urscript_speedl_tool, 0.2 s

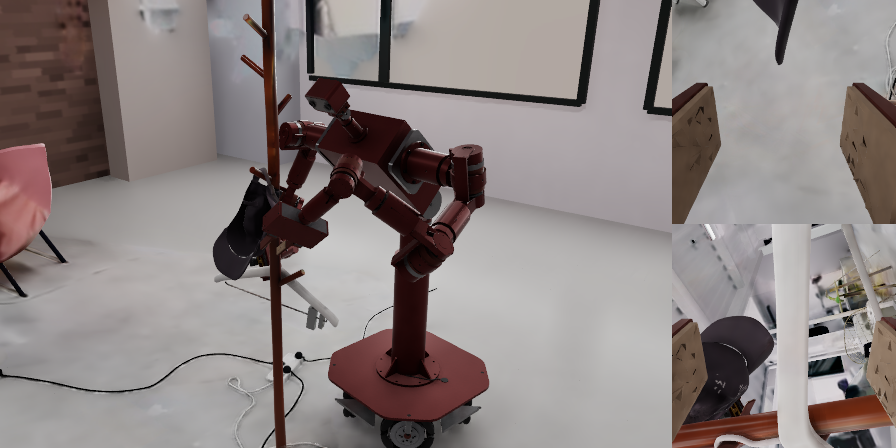R -274 814 1832, -40 -13 -91, 23 95 -23, 56. L -160 575 1411, -61 68 41, 79 49 37, 40. Base. Camera 1600, 0 34 94, 100 0 0

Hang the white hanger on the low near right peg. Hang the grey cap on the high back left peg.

speedl(in_tool([0.002, 0.006, -0.039, -0.02, 0.00, -0.01]), a=5) # right
rq_move(64) # right
speedl(in_tool([-0.004, -0.011, -0.045, 0.09, -0.03, -0.03]), a=5) # left
rq_move(119) # left
set_base([0.000, 0.000, 0.00])
